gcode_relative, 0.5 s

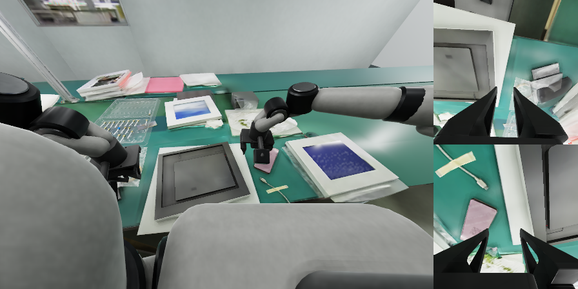R 381 -77 72, 3 -1 -100, 8 100 0, 58. L 247 299 121, 2 1 -100, -27 96 0, 30. Base. Camera 62 60 447, 69 0 -72, 0 -100 0

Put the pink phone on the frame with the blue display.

T1 G91 G1 X14.7 Y-55.4 Z-10.7 A0.5 B1.2 C-19.7 S82.4
T2 G91 G1 X-0.8 Y-2.3 Z3.6 A-0.4 B0.0 C-0.6 S30.6
